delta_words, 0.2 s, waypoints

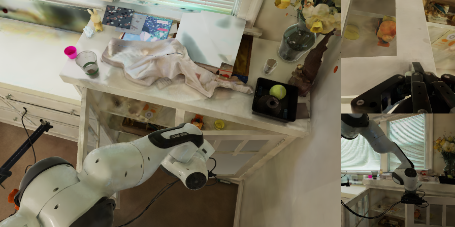R 83 1016 371, 1 74 67, -100 -2 3, 0. Camera 887, 0 89 45, 100 0 0

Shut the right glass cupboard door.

R right 10 down 14 away 43 tipaway 1 cw 5 tipright 1 close 1
